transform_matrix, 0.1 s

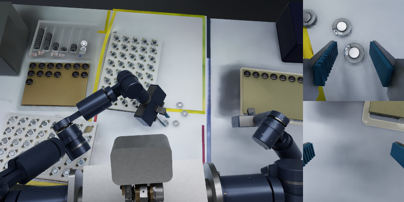R 308 -429 56, 29 0 -96, -2 -100 0, 91. L 352 -96 11, -28 -50 -82, -88 48 0, 39. Camera -47 -12 1155, 40 -2 -92, -6 -100 0
right matrix: 0.957 -0.016 0.291 0.308 -0.016 -1.000 0.000 -0.429 0.291 -0.005 -0.957 0.056; gripper: 0.091
left matrix: -0.394 -0.877 -0.275 0.352 -0.720 0.480 -0.501 -0.096 0.572 0.001 -0.821 0.011; gripper: 0.039

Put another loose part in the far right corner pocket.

right matrix: 0.957 -0.017 0.291 0.307 -0.018 -1.000 -0.002 -0.431 0.291 -0.004 -0.957 0.054
left matrix: -0.397 -0.876 -0.274 0.352 -0.718 0.482 -0.502 -0.096 0.572 -0.003 -0.820 0.011
